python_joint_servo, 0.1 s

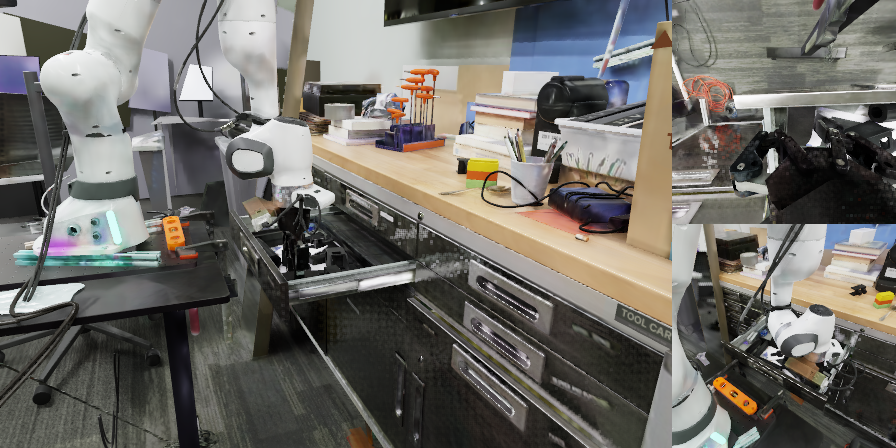R joints -18 28 2 -152 15 182 -32, 367 -126 -194, 0 0 -100, -1 100 0, 55. Camera 135 -1100 257, 30 90 -31, 95 -32 0
arm.servo_j([-0.312, 0.496, 0.032, -2.647, 0.256, 3.173, -0.556])
arm.gripper.move(0.055)

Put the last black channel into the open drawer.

arm.servo_j([-0.306, 0.496, 0.028, -2.647, 0.256, 3.172, -0.556])
